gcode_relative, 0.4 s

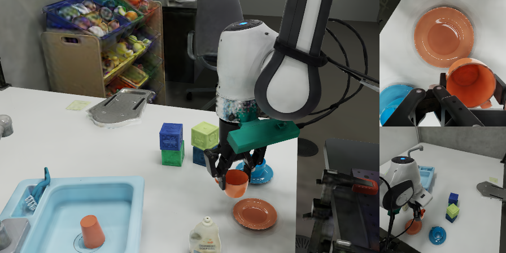R 398 -126 75, -3 1 -100, 80 61 -2, 59. Camera 340 492 569, 22 -84 -50, -97 -25 0

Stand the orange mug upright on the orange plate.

G91 G1 X-34.0 Y10.4 Z-10.9 A-0.2 B0.1 C0.1 S18.7
